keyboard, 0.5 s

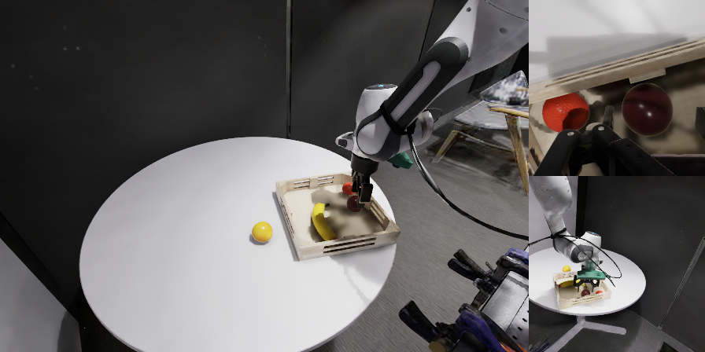R 271 532 624, 0 100 -2, -9 -2 -100, 77. Camera 585, -2 57 82, 100 4 0

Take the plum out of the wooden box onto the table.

> f14
